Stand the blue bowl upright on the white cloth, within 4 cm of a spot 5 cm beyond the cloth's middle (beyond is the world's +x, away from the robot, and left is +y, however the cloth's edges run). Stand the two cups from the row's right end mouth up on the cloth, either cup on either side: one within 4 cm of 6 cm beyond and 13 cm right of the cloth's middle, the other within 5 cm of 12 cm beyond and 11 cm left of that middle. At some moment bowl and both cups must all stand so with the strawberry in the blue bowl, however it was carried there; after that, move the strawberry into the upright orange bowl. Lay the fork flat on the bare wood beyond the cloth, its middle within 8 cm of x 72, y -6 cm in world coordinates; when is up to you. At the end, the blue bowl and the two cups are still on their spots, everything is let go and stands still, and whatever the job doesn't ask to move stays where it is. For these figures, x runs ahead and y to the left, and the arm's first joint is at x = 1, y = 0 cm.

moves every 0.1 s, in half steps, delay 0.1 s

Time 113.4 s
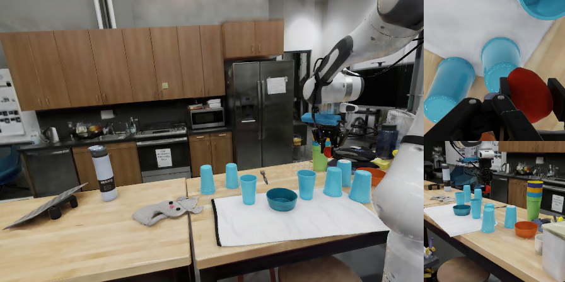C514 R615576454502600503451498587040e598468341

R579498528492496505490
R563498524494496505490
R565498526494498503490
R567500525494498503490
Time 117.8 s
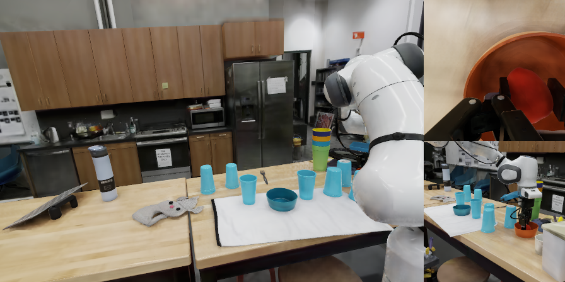C514 R678617472500600499450501586040e604501393

hold
hold
hold
hold
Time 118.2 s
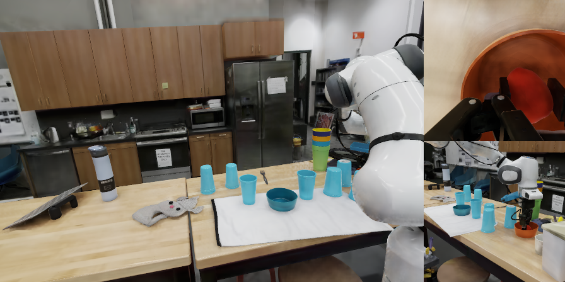C514 R678618473500600500449500586040e605502393

hold
hold
R500498498500500500514
R500498498500500500509
R500500498500500500509
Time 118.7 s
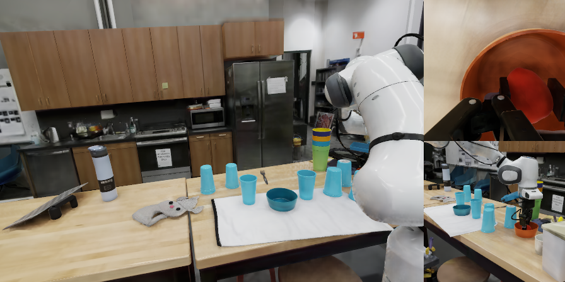C514 R678618473500600500449500586043e605502393

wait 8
R500492498
R500484496
R500458496
R500434496
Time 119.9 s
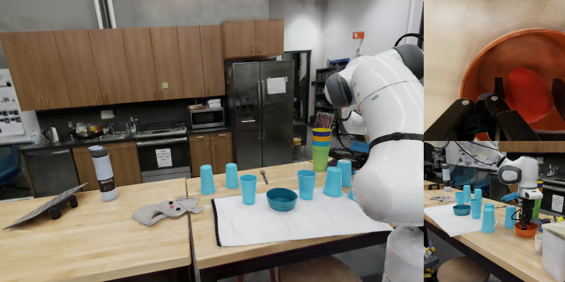C514 R678617473500600500449500586049e605501393

R497402494498500500514
R493378491496500500514
R489368487494500501530
R489368487494502501521
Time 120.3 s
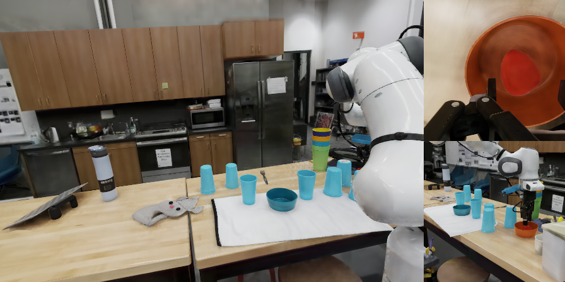C514 R679608474500600503449498586061e605498390

R490396485492504501526
R492422485492504501518
R494456484492504499509
R497480486490504499500
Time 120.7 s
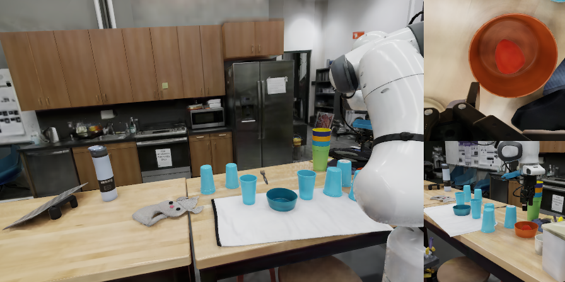C514 R678591474499600504448496585088e604491385

R495492486490504499500
R495494486490504499500
R497494488490504497500
R497494488490504497500
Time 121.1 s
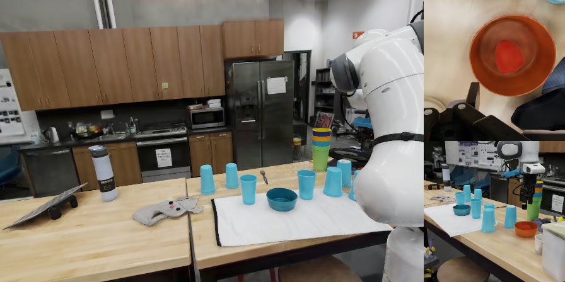C514 R678590474499600504448496585088e604491384

R499492492492502499500
R500492496
R504496498
R504500500
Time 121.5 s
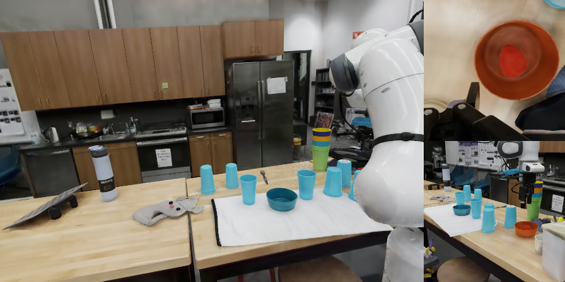C514 R677589473499600500449499586088e603491384

hold
R502504502
R502504502
R502504502
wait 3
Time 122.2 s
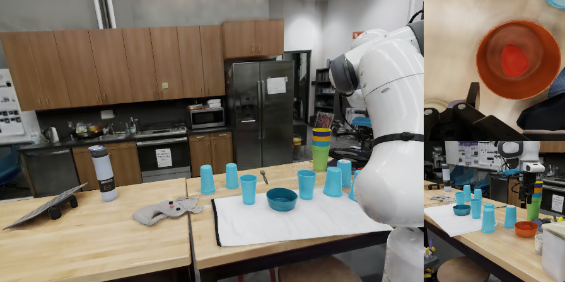C514 R678589472499600499449500586088e603491384

hold
hold
hold
hold
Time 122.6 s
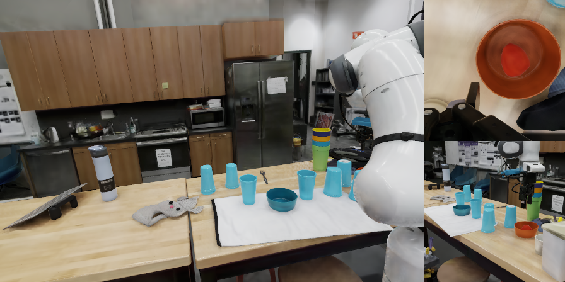C514 R678589472499600499449500586088e603491384

hold
hold
hold
hold
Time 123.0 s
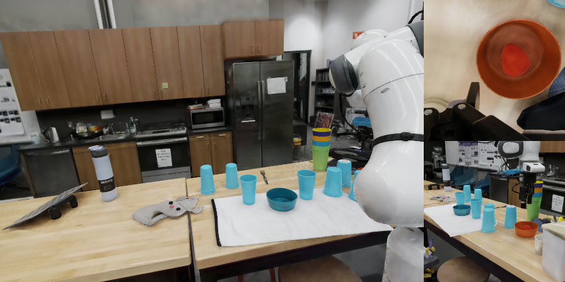C514 R678589472500600499449500586088e603491384

hold
hold
hold
hold
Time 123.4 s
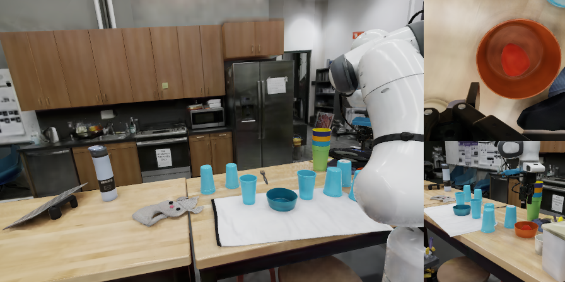C514 R678589472500600499449500586088e603491384

done
